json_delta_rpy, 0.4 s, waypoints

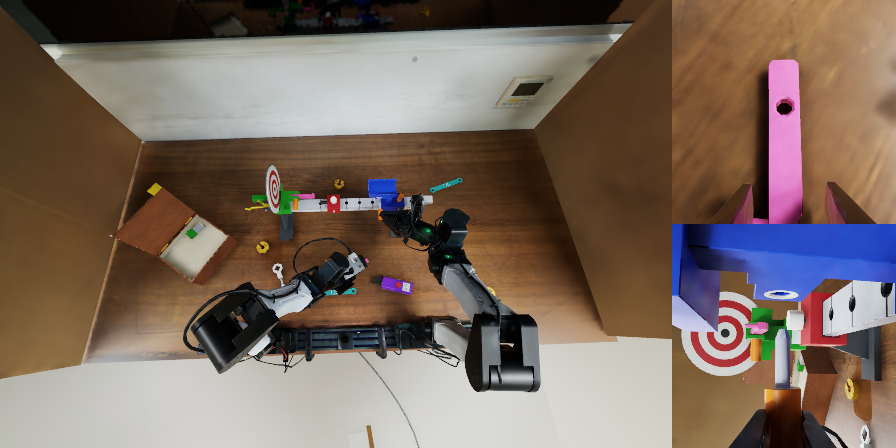R 321 -116 206, 51 85 -15, 0 -17 -99, 13. L 204 -27 22, 33 -55 -76, -86 -51 0, 29. Camera 40 22 909, 35 0 -94, -3 -100 -1

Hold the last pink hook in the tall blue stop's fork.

{"right": {"position": {"x": 0.3, "y": -0.2, "z": -0.1}, "rotation": {"roll": -0.1, "pitch": 0.0, "yaw": -0.2}, "grip": 0.00}, "left": {"position": {"x": 9.0, "y": -10.9, "z": -4.5}, "rotation": {"roll": -0.5, "pitch": -0.7, "yaw": 0.4}, "grip": 0.31}}
